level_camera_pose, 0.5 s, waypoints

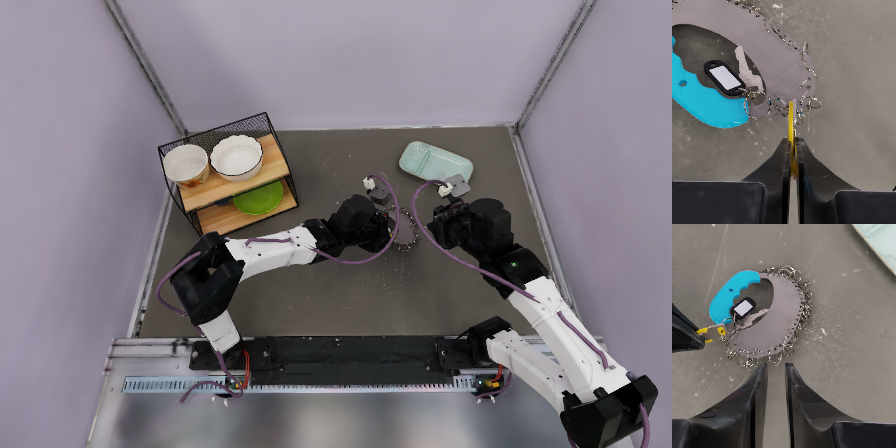R 206 757 422, -40 49 78, 89 0 45, 14. L 106 837 422, 69 58 43, 70 -41 -58, 4. Camera 960, -3 87 49, 100 3 0
R551689355460549578589500545014 L526709356569558543570459442004

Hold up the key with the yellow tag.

R550690356466547582592499538014 L530703361574563524568432471000
